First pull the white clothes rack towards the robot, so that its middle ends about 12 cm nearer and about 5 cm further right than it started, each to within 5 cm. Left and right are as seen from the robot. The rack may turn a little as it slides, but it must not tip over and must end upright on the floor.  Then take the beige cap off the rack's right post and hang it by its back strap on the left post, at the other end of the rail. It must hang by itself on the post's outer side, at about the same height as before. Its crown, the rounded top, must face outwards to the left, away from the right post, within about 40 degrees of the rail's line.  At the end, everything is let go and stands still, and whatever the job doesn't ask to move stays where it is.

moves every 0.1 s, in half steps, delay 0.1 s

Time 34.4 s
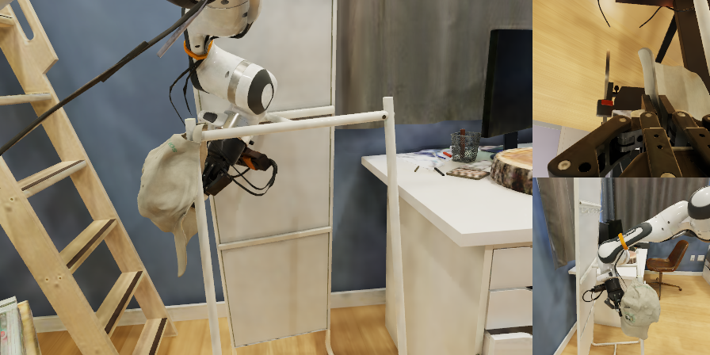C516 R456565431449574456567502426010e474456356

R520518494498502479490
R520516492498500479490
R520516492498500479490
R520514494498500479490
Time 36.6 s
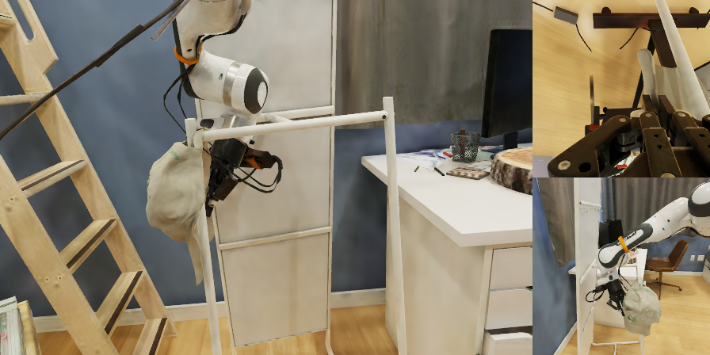C516 R462569429462580454566489426010e472453357

R498500502500500502534
R498500502502500502533
R500500502502500502524
R500500500502500502514
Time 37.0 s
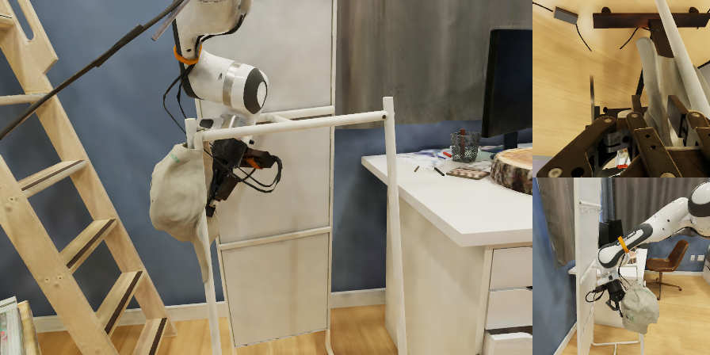C516 R461569429462580454566489425034e472453357

R500500500502500502505
hold
hold
hold
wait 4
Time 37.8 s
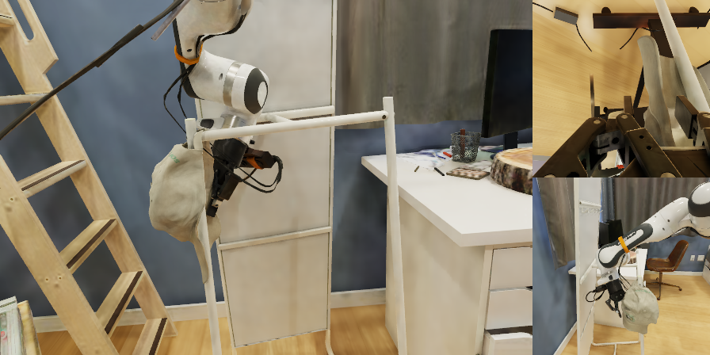C516 R462569429462580455565489425044e472453357

R503500505505496497500
R509500506508494491500
R520498512516488481500
R532492513520480472500
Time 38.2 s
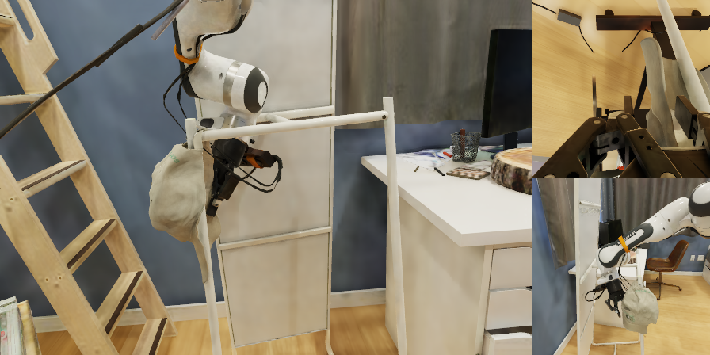C516 R462569431462582457566491425044e472452356

R535478516528472465500
R537466518531468462500
R537442516535466462500
R540422515538464465500
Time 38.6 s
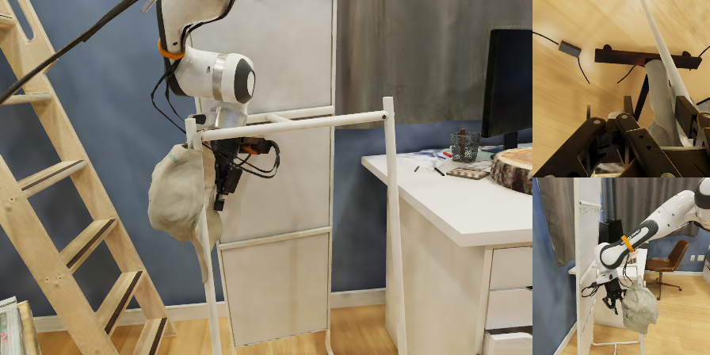C516 R466568436478592467573492432044e469446353

R544390503539470471500
R547366492538476477500
R546350477532486484500
R535346469526492491500
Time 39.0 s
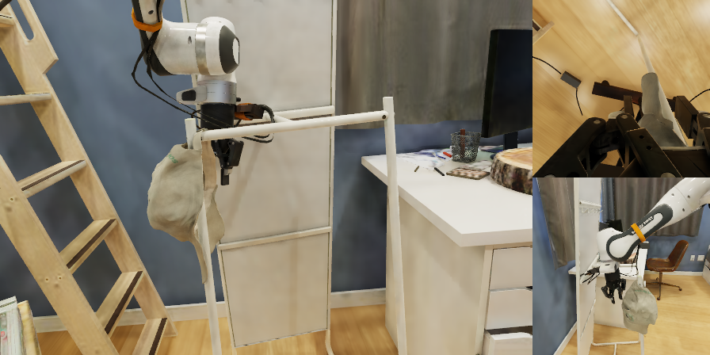C516 R470553441492599485581498441044e463433343

R524346464520496494500
R516346465513498495500
R511360468508500493500e412436434
R507372467504502493500e431454440
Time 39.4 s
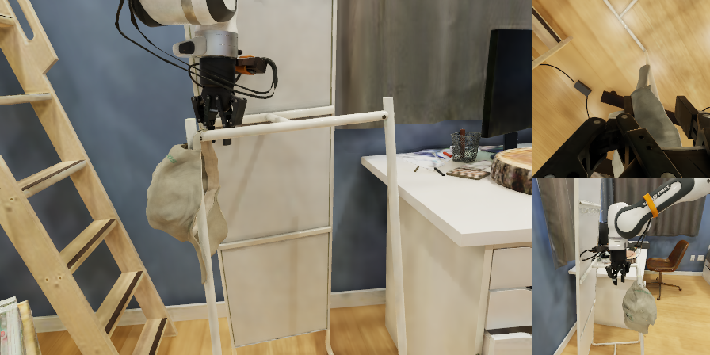C516 R474529438491600498582506443044e452420330

R502406470499502494500
R503432476
R503462484e501498476
R502480488e507502485
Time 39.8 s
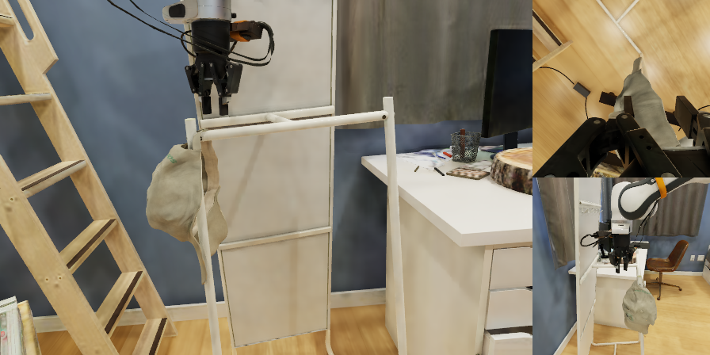C516 R474515435494600500582504442044e446415323

R503488495
R505490497
R506488499
R506488499
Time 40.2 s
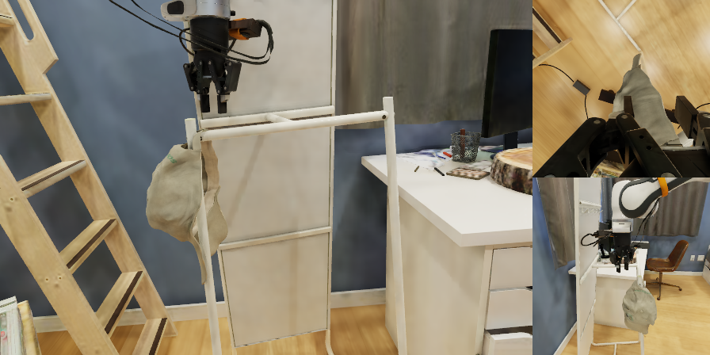C516 R473514434494600499582504443044e446415322

R506488499
R506488501
R503490503
R503494503
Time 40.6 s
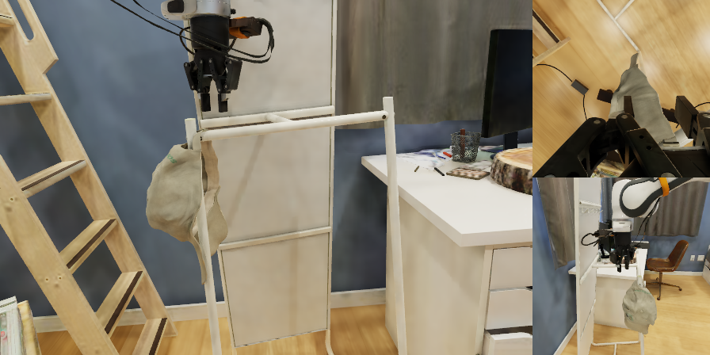C516 R474513434494600498582504443044e446416322

R502496502
hold
hold
hold
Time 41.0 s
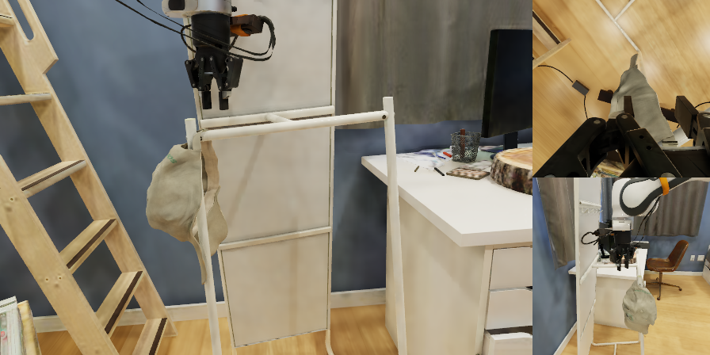C516 R474513434494600499581504442044e447416322

hold
hold
hold
hold
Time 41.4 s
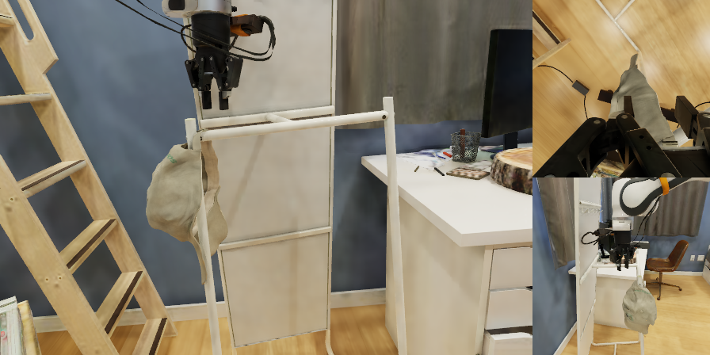C516 R474513434494600499581504442044e447416322

hold
hold
hold
hold
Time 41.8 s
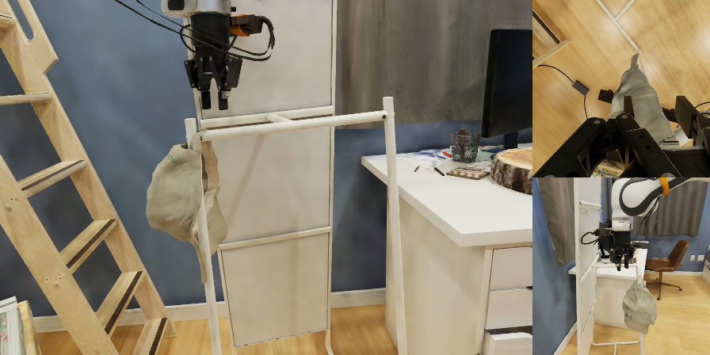C516 R474513434494600499581504442044e447416322

hold
hold
hold
hold
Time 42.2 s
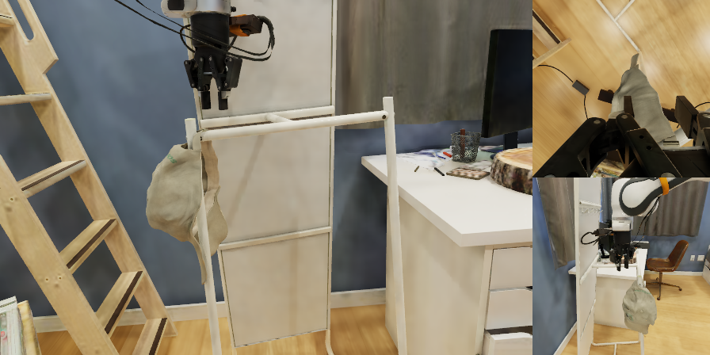C516 R474513434494600499581504442044e447416322

done
